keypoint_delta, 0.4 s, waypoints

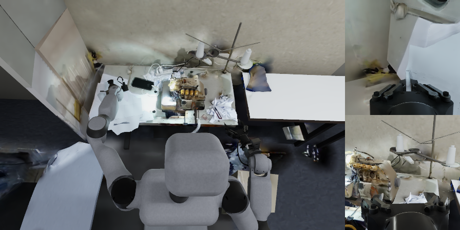R 348 1011 509, -26 29 92, 96 0 27, 88. L -477 1167 923, -40 54 74, 14 84 -53, 9. Camera 1335, 0 88 48, 100 0 0

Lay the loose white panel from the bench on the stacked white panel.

L493525519494493502496507493
